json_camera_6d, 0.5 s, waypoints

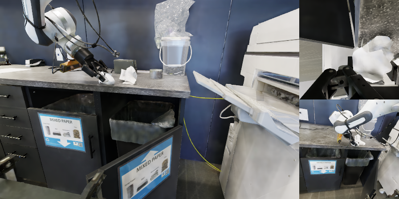R -211 -105 713, 70 71 12, 27 -41 87, 54. Camera 162, 2 -95 -31
{"arm": {"position": [-0.211, -0.105, 0.713], "rotation": [-0.663, 0.579, 0.474, 0.267, -0.408, 0.873], "gripper": 0.054}}

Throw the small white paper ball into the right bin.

{"arm": {"position": [-0.212, -0.106, 0.718], "rotation": [-0.668, 0.565, 0.484, 0.258, -0.435, 0.863], "gripper": 0.007}}
